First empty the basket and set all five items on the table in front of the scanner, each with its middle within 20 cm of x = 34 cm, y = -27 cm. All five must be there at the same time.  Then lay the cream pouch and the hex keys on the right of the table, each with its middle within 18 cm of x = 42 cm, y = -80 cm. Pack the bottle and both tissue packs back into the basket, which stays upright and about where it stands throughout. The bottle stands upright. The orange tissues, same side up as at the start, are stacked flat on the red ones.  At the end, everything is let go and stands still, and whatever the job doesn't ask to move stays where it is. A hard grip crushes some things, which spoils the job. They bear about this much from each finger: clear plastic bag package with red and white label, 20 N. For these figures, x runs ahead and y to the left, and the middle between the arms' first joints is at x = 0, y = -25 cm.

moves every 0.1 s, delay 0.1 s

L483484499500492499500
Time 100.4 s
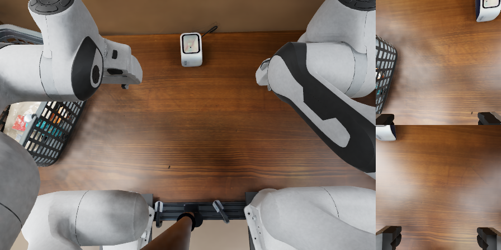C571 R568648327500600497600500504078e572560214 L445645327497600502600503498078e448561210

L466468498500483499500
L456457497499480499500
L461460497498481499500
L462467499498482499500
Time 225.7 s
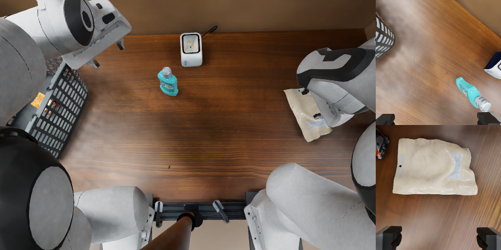C571 R600682329487599495529500404078e567554253 L445653356514599499581489558076e448553248

R499502499 L532510505500503504500
L531510505500504504500
L532509506501504505500
L532509506501503504500
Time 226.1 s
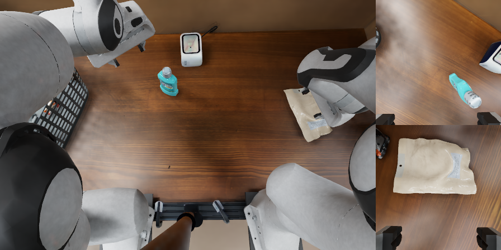C571 R600682329486599495529500404078e566553253 L458657358509600499584493553076e449554251

L532509506500503504500
L532509506500503504500
L530509506500503504500
L517505503500502503500
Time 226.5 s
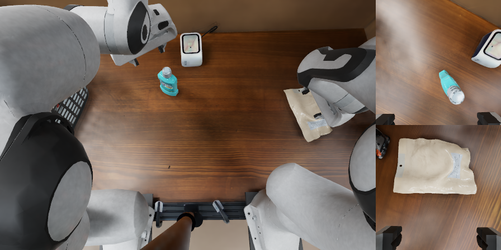C571 R600682329486599496529500404078e566553253 L473661360504600499587497548076e451554257

L510509502
L508512503501501502500
L512516502
L510512502500501502500
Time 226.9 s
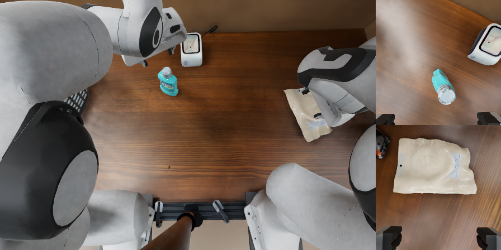C571 R600682329486599495529500404078e566553253 L477665361502600500588498547076e451555260

L505507501
L505505502
L506506501
L505506501500501502500
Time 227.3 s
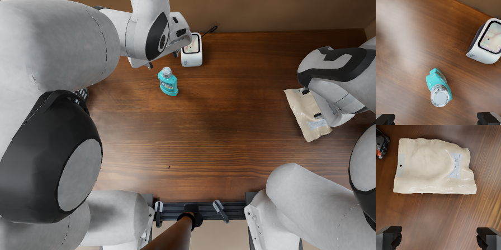C571 R600682329486599495529500404078e566553253 L479668362502600499588499547076e452556264

L503504501
L502505501
L500506500
L499505500
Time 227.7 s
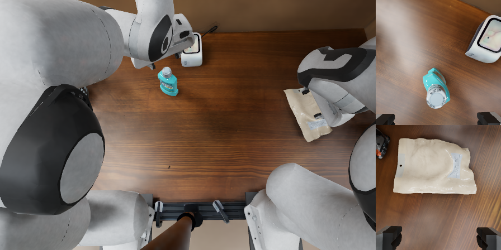C571 R600682329486599495529500404078e566553253 L480670362500600499589500546076e452556265

L499502500
hold
hold
L499513499
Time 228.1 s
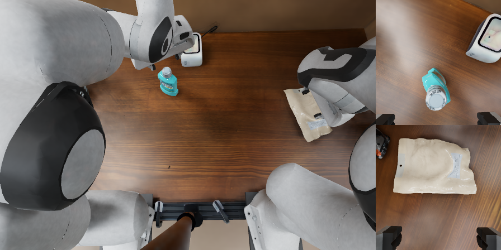C571 R600682329486599495529500404078e566553253 L480671362500600499589500546076e452557267

L499524499
L500529500
L501522501
L501512500
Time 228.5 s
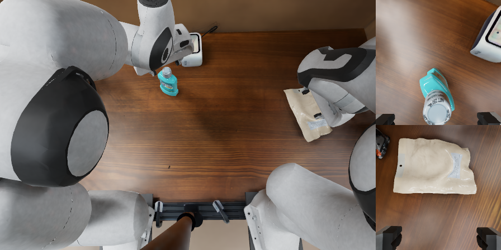C571 R600682329486599495529500404078e566553253 L480680362500600499589501546076e452558272

L501510499
L500510500
L499510501
L500508500
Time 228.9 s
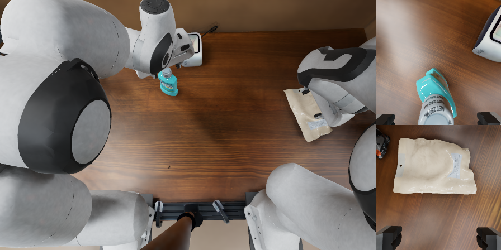C571 R600682329486599495529500404078e566553253 L480684361500600499589501546076e452560275

L500507500
L501508500
L500509500
L500506500
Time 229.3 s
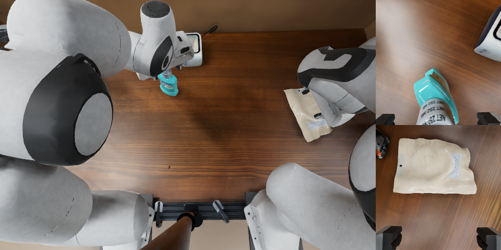C571 R600682329486599495529500404078e566553253 L480687361500600499589501546076e452560277

L500501500501500500460
L500499500501500500460
L500500499500500500462
L500500499500500500484
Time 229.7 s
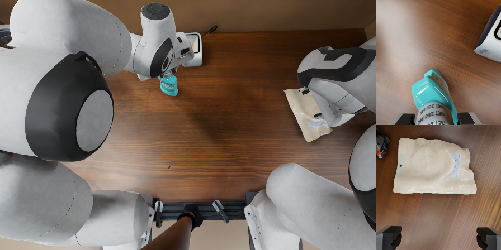C571 R600682329486599495529500404078e566553253 L480687362500600500589500546033e452561277

L500500499500500500490
L500500499500500500490
L500500499500500500490
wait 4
L496476498500499500490
L491452497
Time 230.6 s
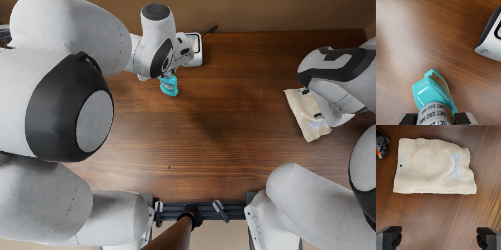C571 R600682329486599495529500404078e566553253 L479686361500600499588500547033e452559273

L476440492498498500490
L466450486496496500490
L460463486496496499490
L462461488497496499490
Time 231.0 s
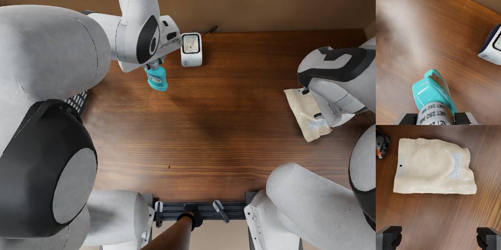C571 R600682329486599495529500404078e566553253 L467664357500600496586502551033e451554256

L463456487496496499490
L463456486496496499490
L462458488496496499490
L462458487497496499490
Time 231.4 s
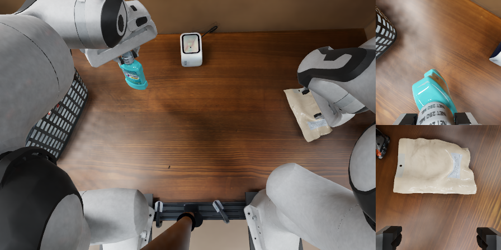C571 R600682329486599495529500404078e566553253 L449644350503599490582503557033e450553242

L462456487497496500490
L461456487496496500490
L460458487496496500490
L459460488496496500490
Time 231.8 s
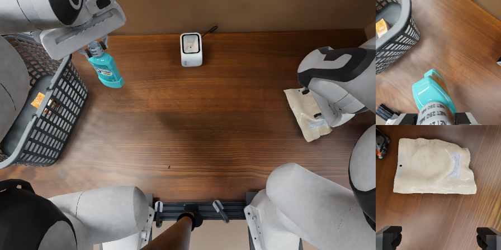C571 R600682329486599495529500404078e566553253 L435629345504599486578505562033e449554235

L458465487496496500490
L458468487496496500490
L462477490498496500490
L466483492500496501490
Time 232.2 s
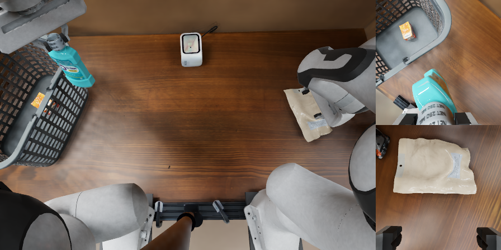C571 R600682329486599495529500404078e566553253 L417616339506598482574507567033e448554234

L470487493500496501490
L468488492501496501490
L465489492501495501490
L465492492502495501490
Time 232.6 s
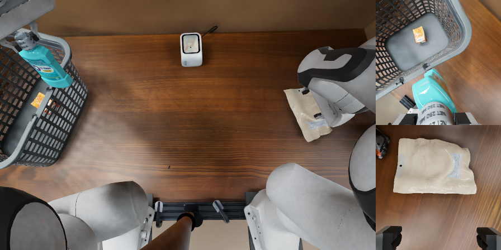C571 R600682329486599495529500404078e566553253 L404612335507599485569507572033e448554233

L466495493502495501490
L465497494502495501490
L464498493501495501490
L464500493501495501490
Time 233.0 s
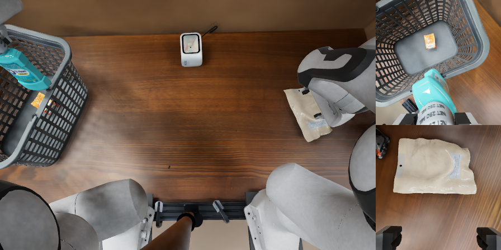C571 R600682329486599495529500404078e566553253 L390611331507599488563505578033e446554234

L465501493502495501490
L465503493502495501490
L467509493502495501490
L470515494501496502490
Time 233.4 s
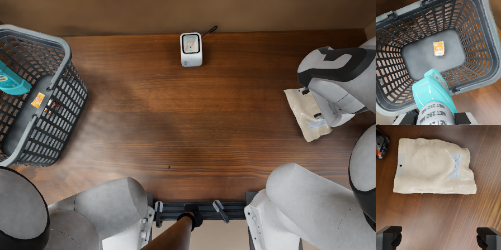C571 R600682329486599495529500404078e566553253 L376614328508599492556503583033e444553236

L472519493501496502490
L477524493501497502490
L481527494
L485530495501500502490
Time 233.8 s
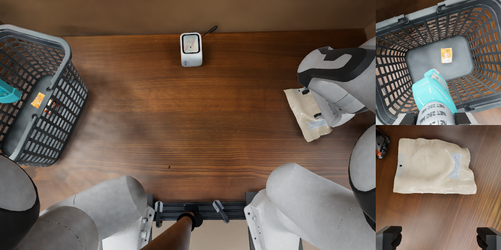C571 R600682329486599495529500404078e566553253 L366626324506600494552502585033e442553239

L487531496
L490532495502499502490
L492533495
L493533496
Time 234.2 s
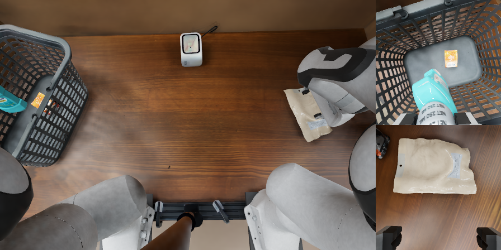C571 R600682329486599495529500404078e566553253 L363640322505600495551501586033e440553242

L492532496501500502490
L492532497
L493533495501499502490
L492533496
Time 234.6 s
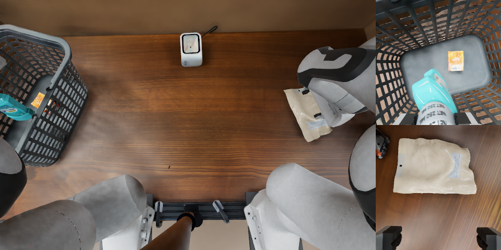C571 R600682329486599495529500404078e566553253 L361653320503600496551502586033e438554245

L492532497502500501490
L492533497502500501490
L492531496
L493528497501500502490
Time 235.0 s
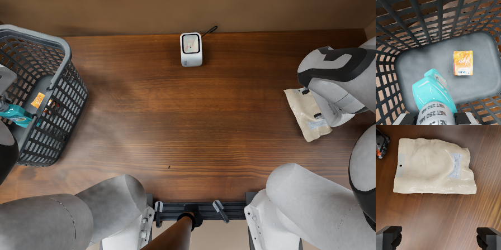C571 R600682329486599495529500404078e566553253 L359668318502600498550501587033e434555251

L494519499
L496514499
L496512499
L495512499501499501490
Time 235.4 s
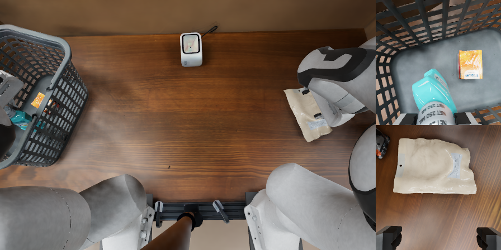C571 R600682329486599495529500404078e566553253 L358674317501600499550501587033e431555255

L496511499
L496508499
L497506500
L496506501
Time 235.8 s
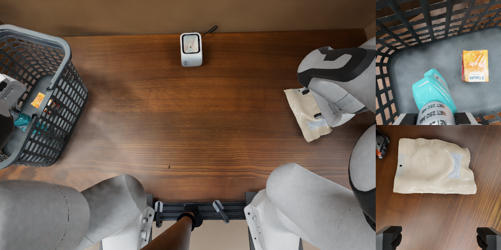C571 R600682329486599495529500404078e566553253 L357678317501600499549500587033e430556258

L496506500
L496506500
L497504500
L498501501
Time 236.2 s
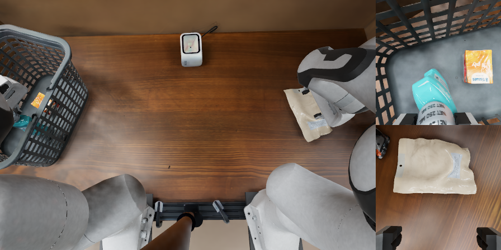C571 R600682329486599495529500404078e566553253 L357681316500600499549501587033e429557260

L498499501
L498499501
L498499501
hold
hold
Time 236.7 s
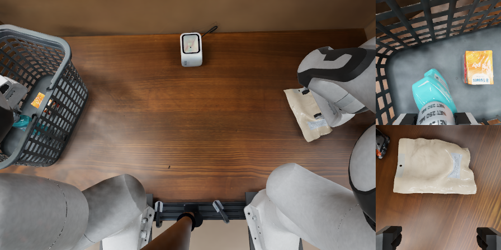C571 R600682329486599495529500404078e566553253 L356681317500600499549500587033e429557260

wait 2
L500500500500500500527
L500500500500500500527
L500500500500500500520
hold
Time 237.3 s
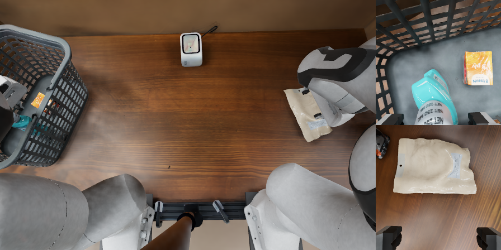C571 R600682329486599495529500404078e566553253 L356681317500600499549500587061e429557260

hold
hold
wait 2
L500476500500500500506
L500451500500500500506
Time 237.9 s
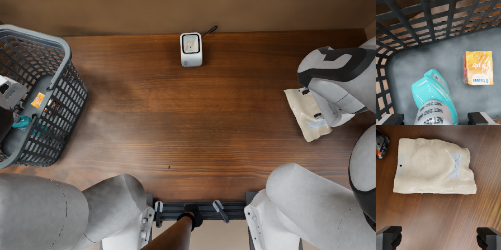C571 R600682329486599495529500404078e566553253 L356679317500600500549500587061e431556256

L500433499500500500511
L501437497499500500508
L500447499499500500510
L500448501499500500506
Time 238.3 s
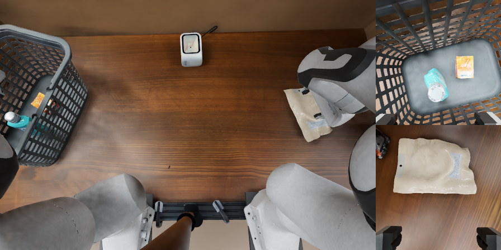C571 R600682329486599495529500404078e566553253 L356652317500600500550500587073e437554244

L500468499
L501491497
L500507499
L499503501
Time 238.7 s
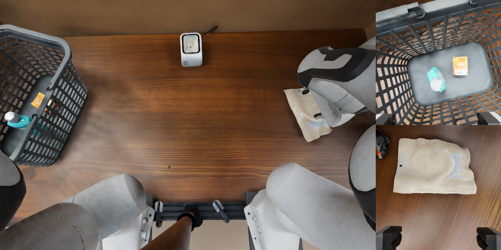C571 R600682329486599495529500404078e566553253 L356645317501600500550500587076e440553240

L499498500
hold
hold
hold
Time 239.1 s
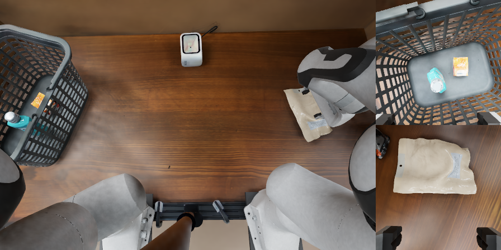C571 R600682329486599495529500404078e566553253 L356644317500600500550500587076e440553240

hold
hold
hold
hold
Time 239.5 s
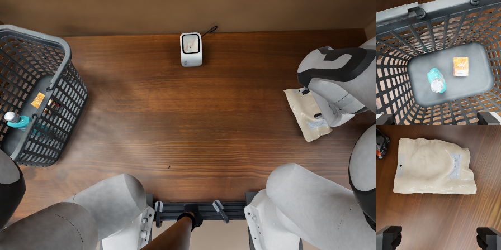C571 R600682329486599495529500404078e566553253 L356644317500600500550500587076e440553240

hold
hold
hold
hold
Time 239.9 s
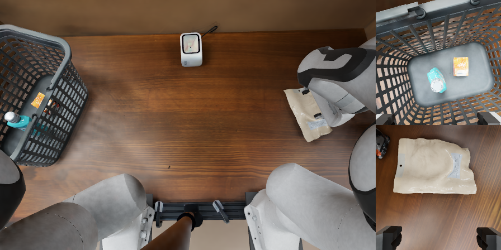C571 R600682329486599495529500404078e566553253 L356644317500600500550500587076e440553240

hold
hold
